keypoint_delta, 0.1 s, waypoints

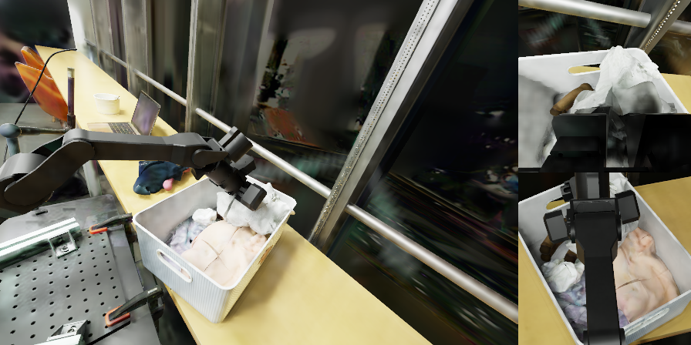R 48 370 507, 58 69 43, 69 -14 -71, 3. Camera 545, 11 48 87, 98 -22 0

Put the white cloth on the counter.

R474430483508493500502493507
